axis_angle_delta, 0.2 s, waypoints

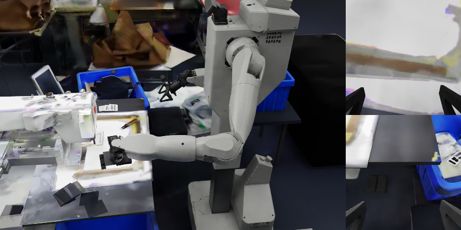R 370 -242 423, 80 1 -61, 1 -100 0, 89. L 623 379 455, 13 -49 -86, -98 -20 -3, 89. Base. Head -8 55. Camera 481 1591 1540, -8 -82 -56, -99 10 0

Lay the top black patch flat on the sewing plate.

right rotation: 0.39 -0.72 0.57 0.1
left position: 1.7 0.9 0.0; rotation: 0.43 0.07 -0.90 6.5
head: 0.0 0.1
